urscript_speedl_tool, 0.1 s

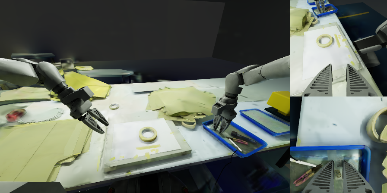R 459 524 560, 1 100 0, -38 1 93, 26. L -203 397 443, 61 79 -7, -11 0 -99, 45. Base. Camera 553, 0 46 89, 100 0 0

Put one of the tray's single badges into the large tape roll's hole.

speedl(in_tool([0.000, 0.000, 0.000, 0.00, 0.00, 0.00]), a=5) # right
rq_move(200) # right
speedl(in_tool([0.000, 0.000, 0.000, 0.00, 0.00, 0.00]), a=5) # left
rq_move(158) # left
set_base([0.000, 0.000, 0.00])
